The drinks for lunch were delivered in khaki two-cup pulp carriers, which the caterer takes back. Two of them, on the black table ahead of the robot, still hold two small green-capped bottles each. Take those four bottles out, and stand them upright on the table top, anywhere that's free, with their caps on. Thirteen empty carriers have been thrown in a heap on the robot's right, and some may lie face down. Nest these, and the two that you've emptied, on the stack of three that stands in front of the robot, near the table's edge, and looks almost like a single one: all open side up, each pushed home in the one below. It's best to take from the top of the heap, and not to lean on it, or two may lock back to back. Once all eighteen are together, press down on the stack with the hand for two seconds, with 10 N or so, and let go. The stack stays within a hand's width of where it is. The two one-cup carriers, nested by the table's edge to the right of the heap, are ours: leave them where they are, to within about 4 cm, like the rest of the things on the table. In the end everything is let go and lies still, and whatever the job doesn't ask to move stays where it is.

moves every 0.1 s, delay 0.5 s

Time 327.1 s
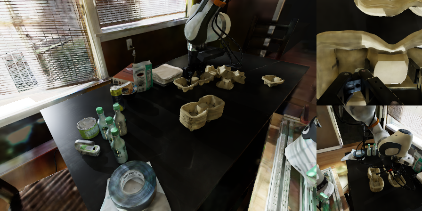C536 R540600431501600498417500445058e586457357

R511490453
R511495452501501501490
R511499451501502501490
R510513460
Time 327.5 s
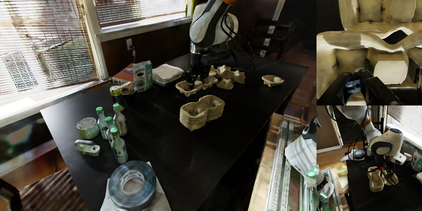C536 R541599421501600498416500446058e589454351

R509524469
R508520480
R507521488
R505521492
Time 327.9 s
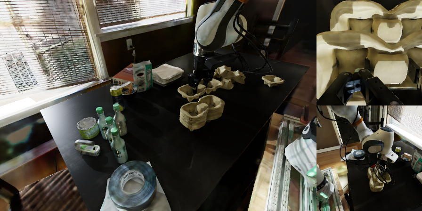C536 R543599408501600498415500448058e592451345

R503522493
R503523492
R502522492
R502519493
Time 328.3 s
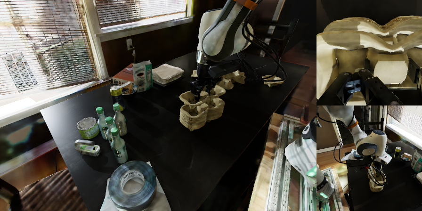C536 R545604402501600499414500448058e591451345

R501516493
R501510494
R500509495
R500508496
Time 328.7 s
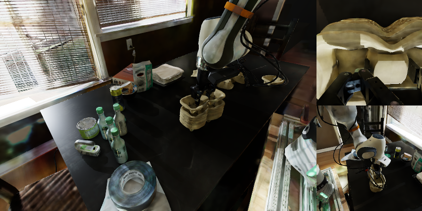C536 R545610402502600500415501448058e588453348

R500510497
R501510497
R501508497
R501506497
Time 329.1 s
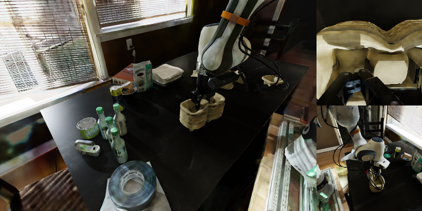C536 R545614401502600500415501448058e585455351

R501504498499500501516
R501503498499500501516
R501503498499500501516
R501503497499500501509
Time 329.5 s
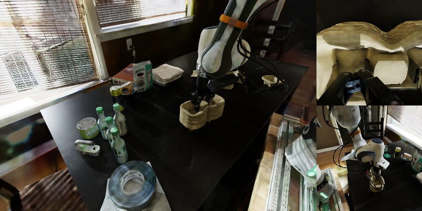C536 R545616401502600500414501448058e584456352

R501502497
R501501498
hold
hold
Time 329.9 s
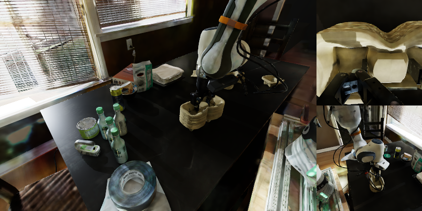C536 R545616401502600499414501449074e583457353

hold
hold
hold
hold
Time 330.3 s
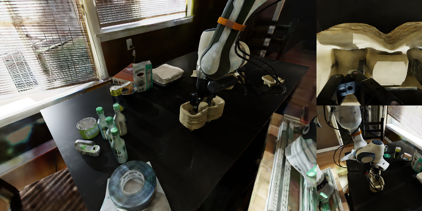C536 R545617400501600499414500448074e583457353

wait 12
R500489500
R500480500
R503463502501501501500
R506450503501502500500
R515440512504505502509
R523436520507508503509
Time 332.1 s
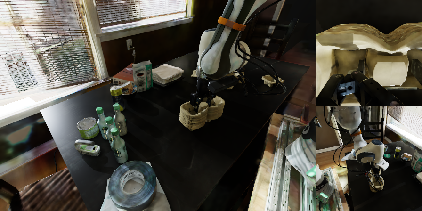C536 R545617400501600499414500448074e584456353

R533439529508510503506
R540444534509510504500
R541457535508509503500
R539468534506508502500
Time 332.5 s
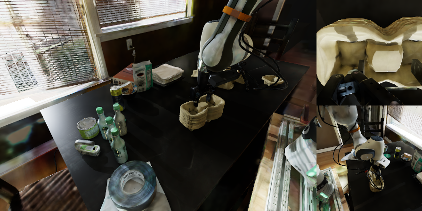C536 R545606403498600501414499450077e591452346

R535477532505507502500
R524487522503504500500
R524492525504504501500
R525494530506505502500
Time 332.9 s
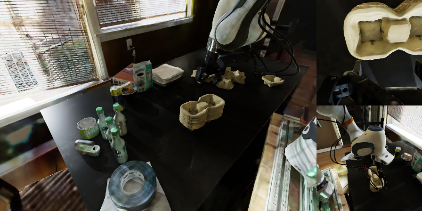C536 R553589414492599512409497458083e603447337

R529493538507506503500
R524496530506504502500
R524499531505504503500
R524501534505505503500
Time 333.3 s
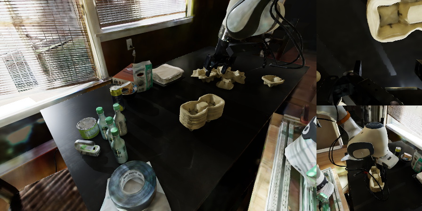C536 R561583422489598517406496465083e610446333

R527502540506505504500
R520504533504504502500
R518505533504503501500
R516505535504503501500
